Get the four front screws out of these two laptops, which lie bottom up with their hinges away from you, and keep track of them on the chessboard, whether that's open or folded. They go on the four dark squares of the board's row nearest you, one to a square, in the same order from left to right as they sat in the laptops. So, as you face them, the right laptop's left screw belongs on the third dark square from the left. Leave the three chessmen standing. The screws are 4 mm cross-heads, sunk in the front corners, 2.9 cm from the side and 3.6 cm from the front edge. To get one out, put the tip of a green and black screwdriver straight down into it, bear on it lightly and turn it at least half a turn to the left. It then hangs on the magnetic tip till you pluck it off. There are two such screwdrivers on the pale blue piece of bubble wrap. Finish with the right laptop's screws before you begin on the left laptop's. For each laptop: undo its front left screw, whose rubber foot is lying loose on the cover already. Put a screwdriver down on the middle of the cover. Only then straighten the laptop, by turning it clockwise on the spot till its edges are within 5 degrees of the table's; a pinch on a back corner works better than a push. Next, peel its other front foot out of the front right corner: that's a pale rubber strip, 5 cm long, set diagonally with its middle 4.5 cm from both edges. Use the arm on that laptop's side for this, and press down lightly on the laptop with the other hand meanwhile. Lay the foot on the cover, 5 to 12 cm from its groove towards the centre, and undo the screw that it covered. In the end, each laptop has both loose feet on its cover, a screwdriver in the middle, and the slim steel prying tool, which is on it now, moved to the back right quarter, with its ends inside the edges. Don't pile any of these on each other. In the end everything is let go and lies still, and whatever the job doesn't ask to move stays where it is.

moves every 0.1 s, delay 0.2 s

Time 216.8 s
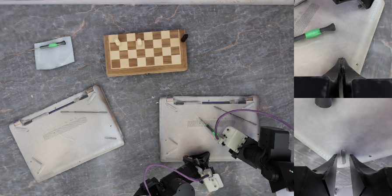C592 R588683197495600503551500586023 L554677195586531540542500409000

L498506498
L498506498
L498506499
L498506499
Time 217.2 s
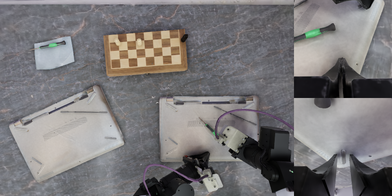C592 R588683197495600503552500586023 L554677195586531540542500409000

L498506499
L498506498
L498505499
L498505499
L498505499
R500501500499499500478 L498505498
R500501500499499500478 L498505498
R499500499499499500486 L498505499
L498505499
L498505499
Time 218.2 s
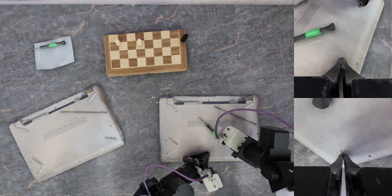C592 R588683198496600504552499586004 L554677195586531540542500409000

L498505498
R498499499501499504497 L498505499
R496498500502498507497 L498505499
R496496500505498510497 L498505499
R494494500507498513497 L498505498
R495492499507499514497 L499504498
R496490497507499512497 L499504499
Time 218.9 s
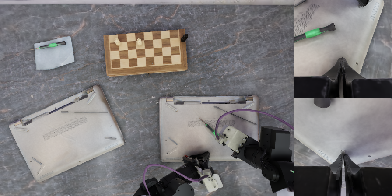C592 R588683198494600504551500586004 L554677195586531540542500409000

R497487497505500508497 L498504499
R497483496503500505497 L499503500
R498482498503500503497 L499503499
R498481499503500503497 L499503499
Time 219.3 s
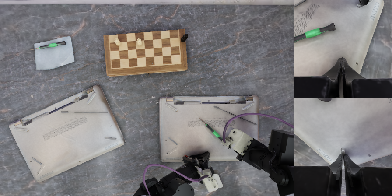C592 R588682198485599508551500586004 L554677195586531540542500409000

R498481499503501503497 L499503499
R498482499503501503497 L499503499
R498482500502501502497 L499503500
R498483500502501502497 L499503499
